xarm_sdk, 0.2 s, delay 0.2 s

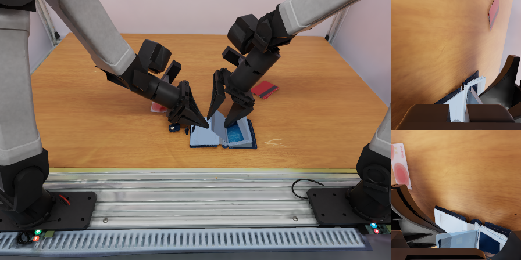R 216 -46 38, -2 51 -86, -4 -86 -51, 47. L 217 -12 21, 0 -84 -54, 2 -54 84, 0. Camera -196 31 425, 70 -3 -71, -3 -100 2
right.set_servo_cartesian([216.3, -45.7, 38.3, -149.1, 2.0, -1.3])
right.set_gripper_position(534)
left.set_servo_cartesian([217.1, -12.4, 21.0, 122.7, 1.1, 0.5])
left.set_gripper_position(0)

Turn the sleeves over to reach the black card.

right.set_servo_cartesian([214.4, -44.9, 40.9, -148.9, 1.4, -0.8])
right.set_gripper_position(707)
left.set_servo_cartesian([217.0, -12.6, 20.9, 122.7, 1.1, 0.5])
